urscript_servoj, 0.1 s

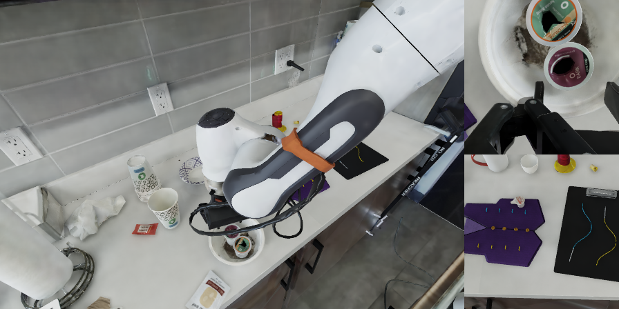R joints 26 26 11 -117 -10 143 58, 484 355 79, 1 -1 -100, 26 96 0, 60. Camera 159 500 631, 67 -35 -65, -51 -86 -6
servoj([0.4485, 0.4536, 0.1863, -2.0340, -0.1794, 2.4889, 1.0155])
rq_move(82)

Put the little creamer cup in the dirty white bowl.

servoj([0.4015, 0.3578, 0.1580, -2.0595, -0.1074, 2.4198, 1.0267])
rq_move(94)
